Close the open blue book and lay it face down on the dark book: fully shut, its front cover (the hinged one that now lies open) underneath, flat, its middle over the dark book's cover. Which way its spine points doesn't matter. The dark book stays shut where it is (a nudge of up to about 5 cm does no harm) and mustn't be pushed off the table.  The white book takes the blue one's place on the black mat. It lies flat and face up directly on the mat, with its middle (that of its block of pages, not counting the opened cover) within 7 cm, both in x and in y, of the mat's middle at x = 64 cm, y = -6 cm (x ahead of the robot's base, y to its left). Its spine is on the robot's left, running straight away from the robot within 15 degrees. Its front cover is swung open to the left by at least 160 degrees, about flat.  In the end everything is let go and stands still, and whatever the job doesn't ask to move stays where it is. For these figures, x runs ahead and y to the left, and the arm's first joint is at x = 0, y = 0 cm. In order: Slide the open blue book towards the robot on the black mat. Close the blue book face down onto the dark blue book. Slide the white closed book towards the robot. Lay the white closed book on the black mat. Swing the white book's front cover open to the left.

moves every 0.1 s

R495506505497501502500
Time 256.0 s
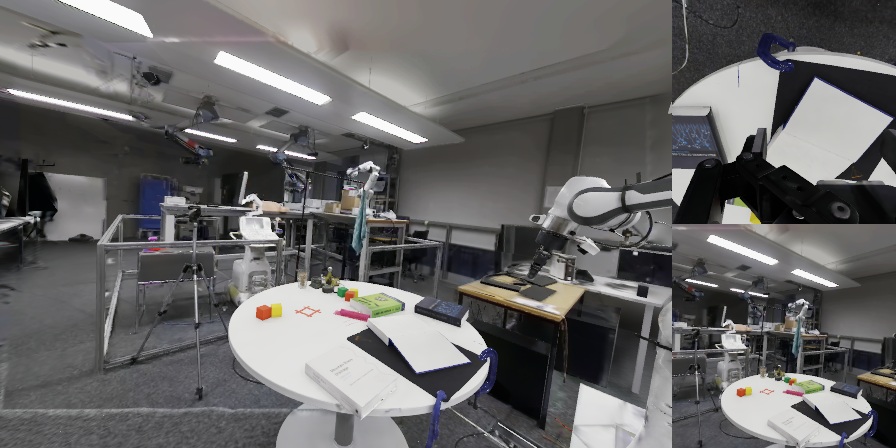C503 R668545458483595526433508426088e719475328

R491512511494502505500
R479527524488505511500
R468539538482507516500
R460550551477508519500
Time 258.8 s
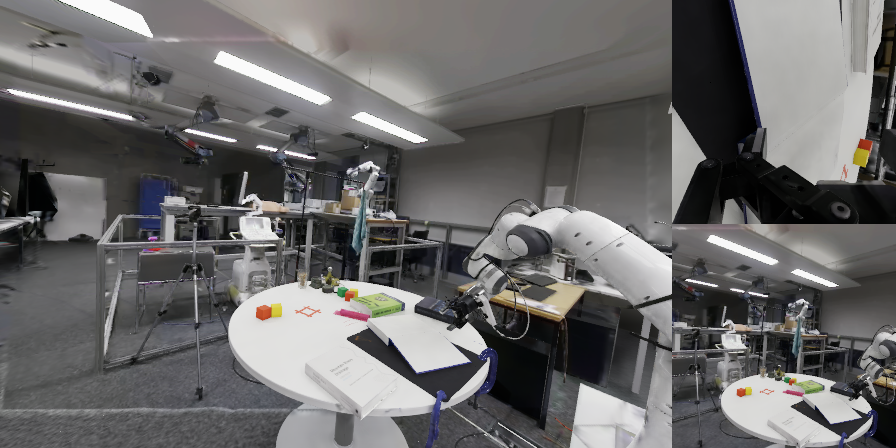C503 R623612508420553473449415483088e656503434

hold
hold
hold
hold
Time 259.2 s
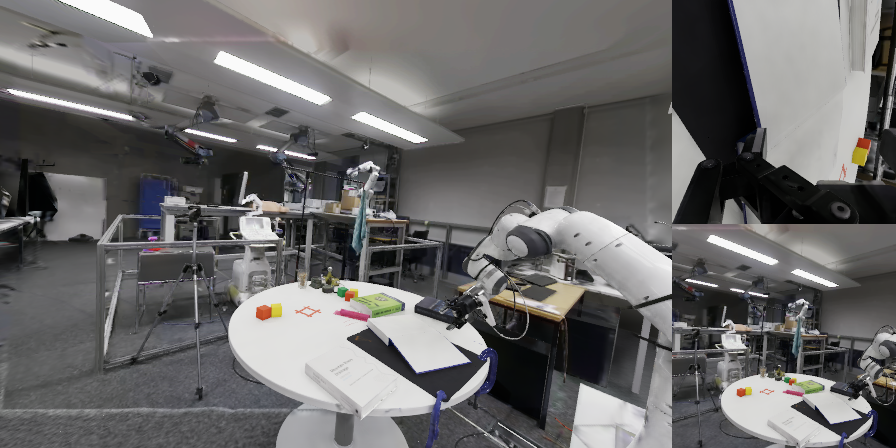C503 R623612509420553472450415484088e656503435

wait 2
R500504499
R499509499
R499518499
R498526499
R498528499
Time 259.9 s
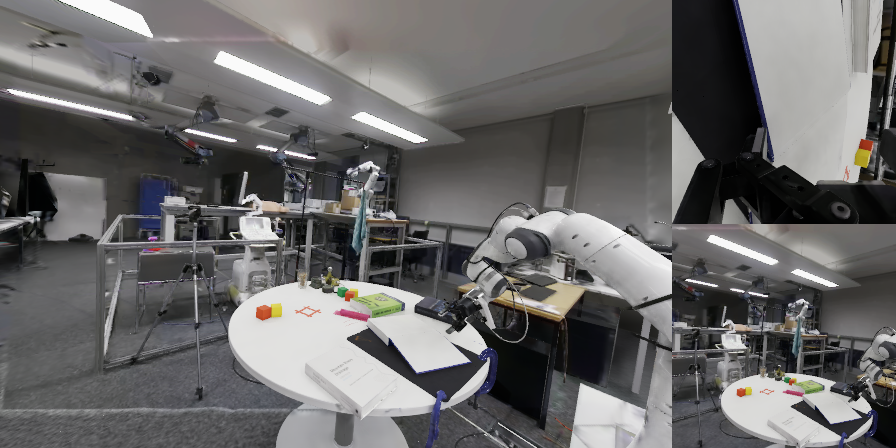C503 R622615508419552472450415485088e656505436

R498527501
R496522501503500499500
R494516501504500499500
R490510500504499499500
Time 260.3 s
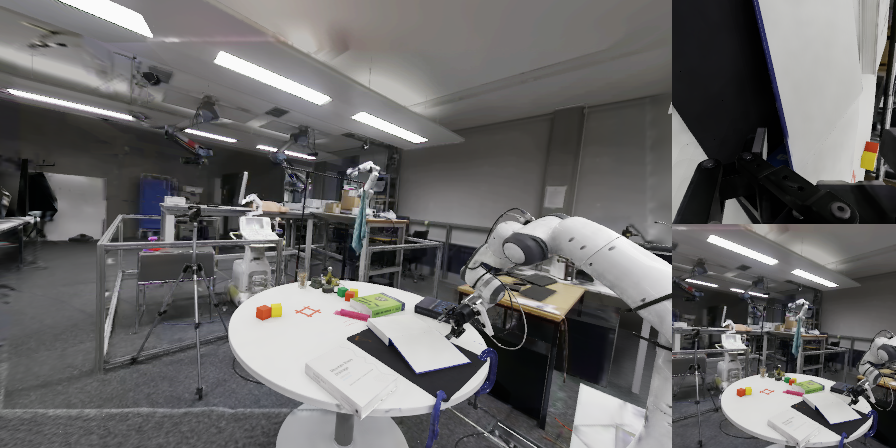C503 R620621507419551471451414487088e655509437

R486506498504499499500
R486504498504500498500
R486503497504500498500
R490500497502502497500
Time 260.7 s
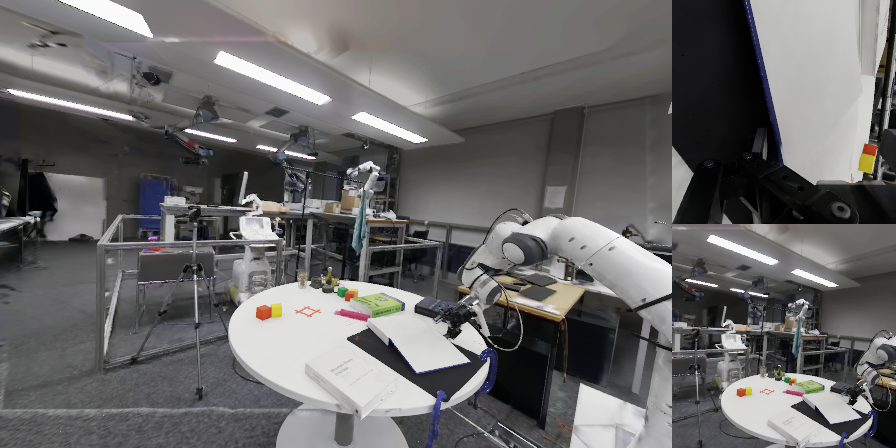C503 R616622506419551471451414486088e654509437

R494497498499503496500
R501493499491510491492
R505489499484515487492
R510484499476521483482
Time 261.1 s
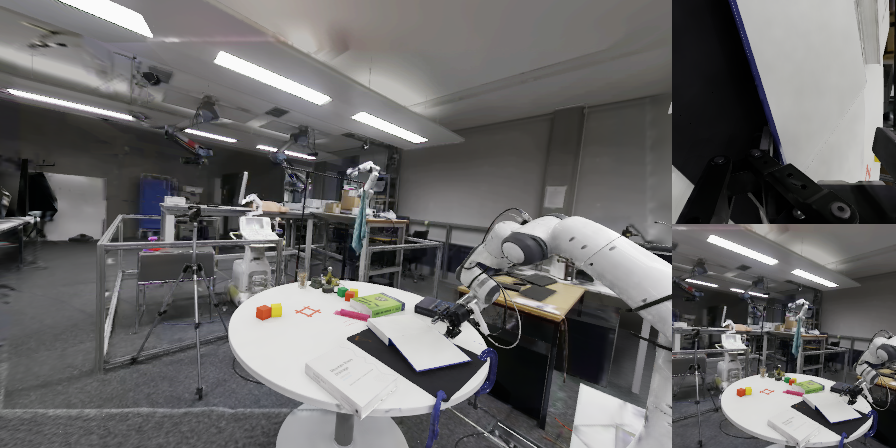C503 R616622507420553472445416500078e653508436

R512478495470525480488
R513473494466528478479
R512469492464530477488
R511467494463531476478
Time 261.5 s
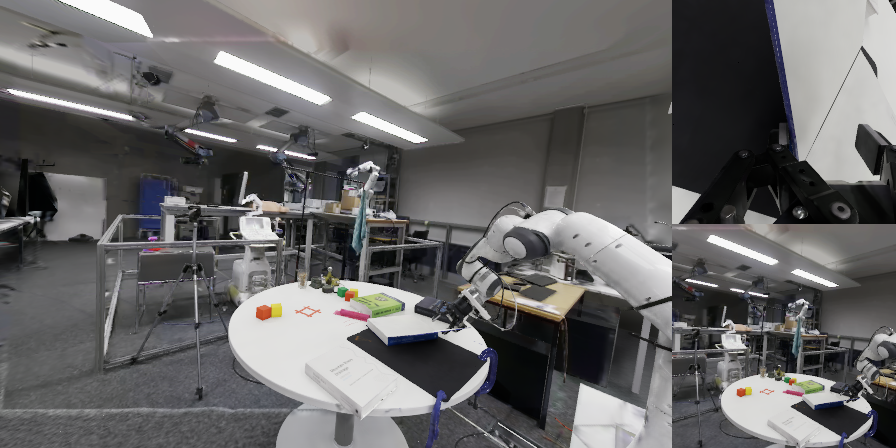C503 R619616509423558475437436545056e653504433

R509465496463532477488
R505466501464533478482
R502467505464534479490
R499475510464535481491
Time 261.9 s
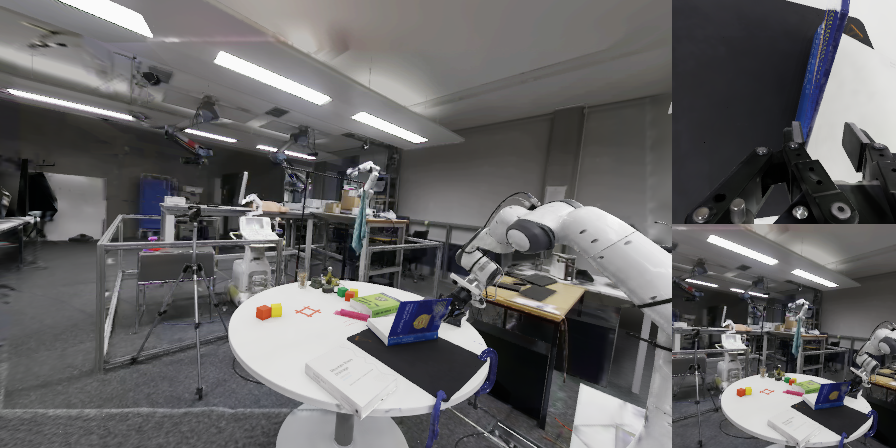C503 R619607512426563477451473583037e652498430

R496481516465536482500
R493494524465536484500
R490505530466537485500
R485518537467537487508
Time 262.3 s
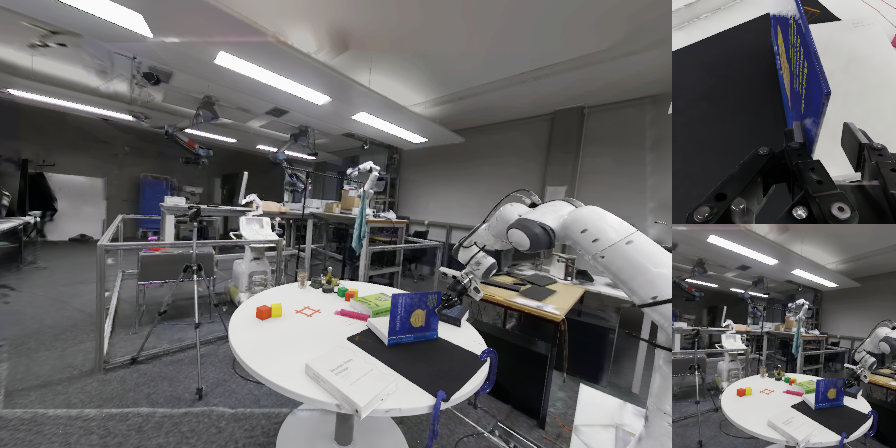C503 R616603519426565480485513598037e652499430

R481529544467538489508
R480538546468536492510
R481542546470535493500
R489539542475529495506
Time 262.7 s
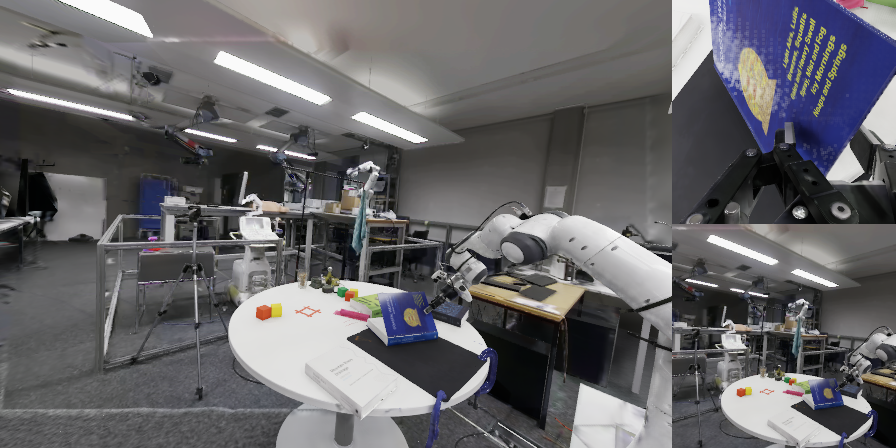C503 R610612530425564486522545587048e652509435

R496534538479524496500
R508523532486516497500
R517514528492511498500
R518506523496506499500
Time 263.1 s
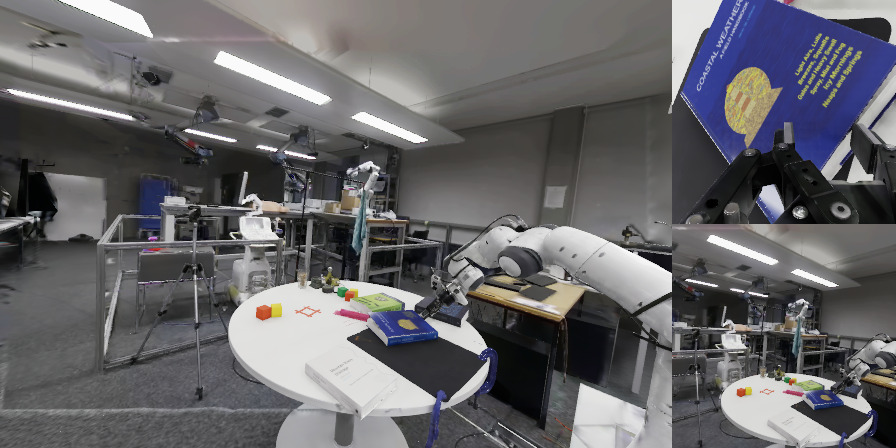C503 R612619537424564488537557574049e654519440

R515500517499503500500
R508498510
R502498505
R499499502
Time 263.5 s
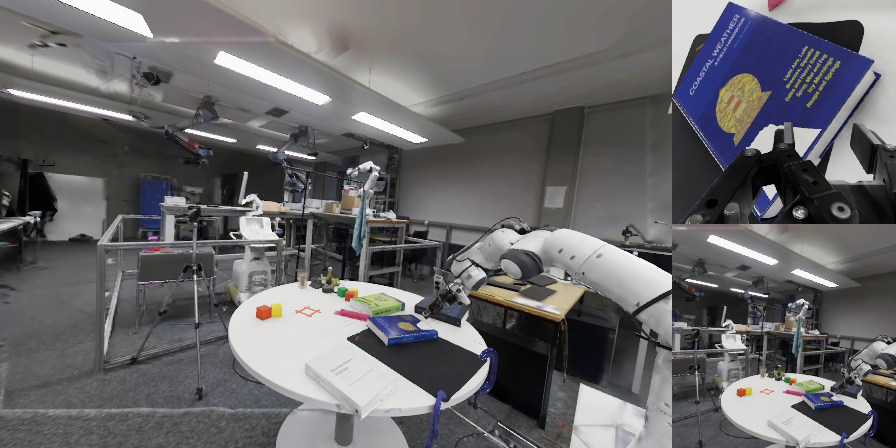C503 R616619541424564490538557573049e657521442

R498500501
hold
hold
hold
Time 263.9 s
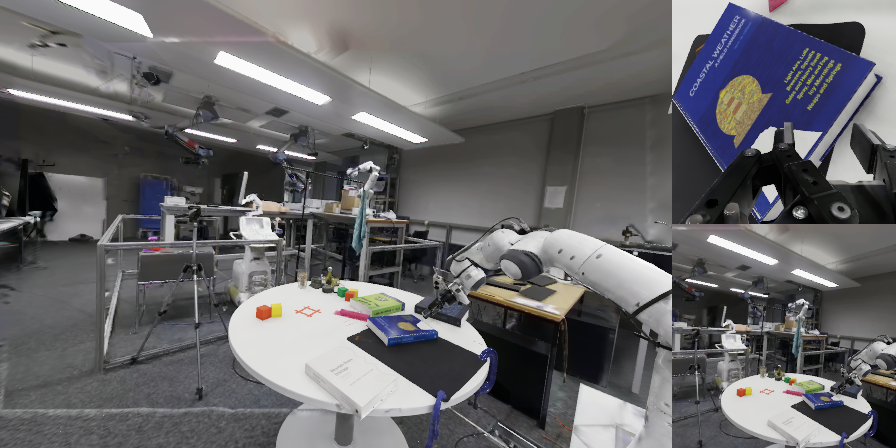C503 R615619541424564490538557573049e657521442

hold
hold
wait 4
R500494498503497498500
R500489499507494496500
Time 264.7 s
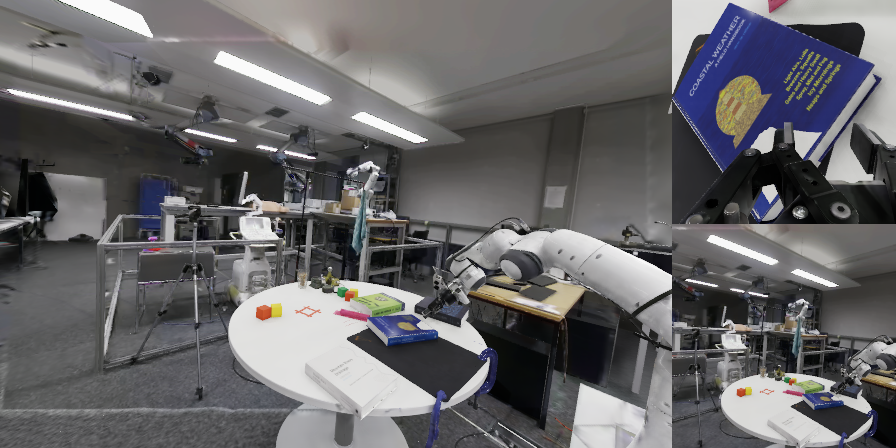C503 R615619541424564489538556573049e657521442

R498478499516487493500
R496468499524482490500
R490466499533476487505
R485468498538473485505
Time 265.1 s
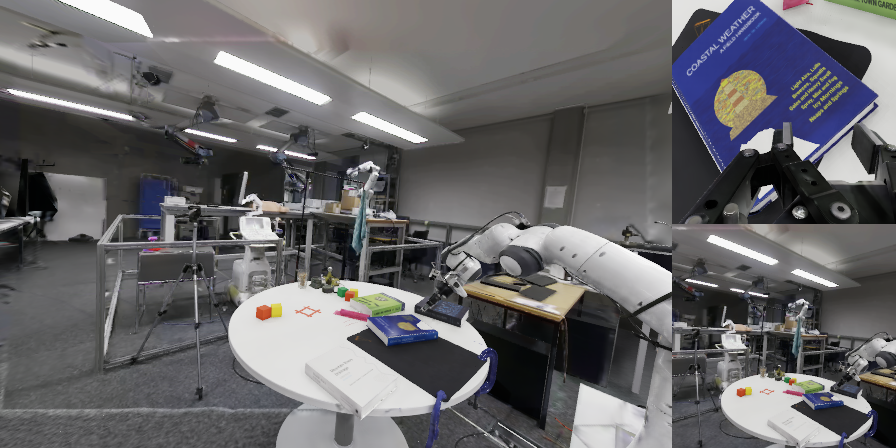C503 R613612543432573491526535590053e653516439

R479477494542471483507
R477485492543469482500
R477492490544468482509
R479495490544468482505
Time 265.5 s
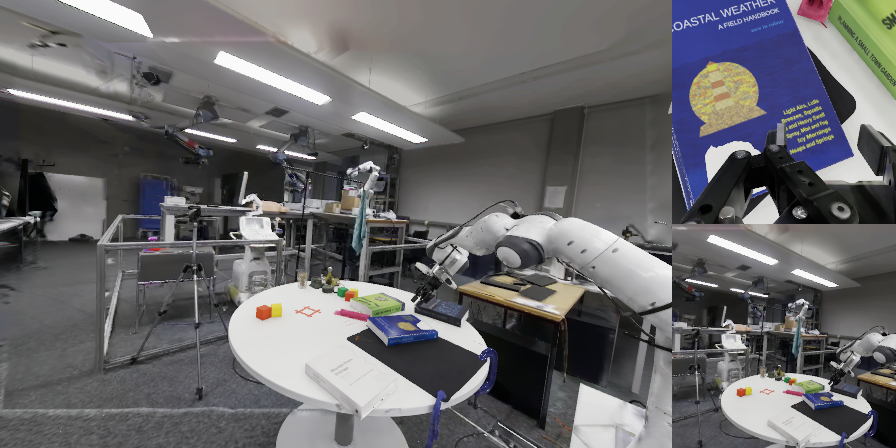C503 R602608545445584506497491600062e643509430

R482497491543467482508
R484497492541466481500
R483499494536463480507
R481501496532460479500
